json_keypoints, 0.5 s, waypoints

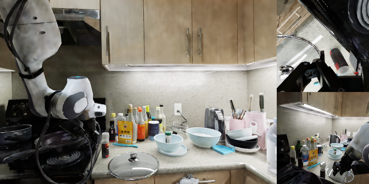R 540 151 132, 38 14 -91, 17 96 22, 50. Camera 25 -323 387, 92 40 -1, 40 -92 -2
{"arm": {"points": [493.8, 133.9, 241.9, 533.7, 117.1, 124.6, 545.3, 184.3, 139.7]}}

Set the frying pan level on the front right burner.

{"arm": {"points": [480.7, 255.1, 279.1, 485.2, 249.0, 154.7, 514.3, 306.9, 170.9]}}
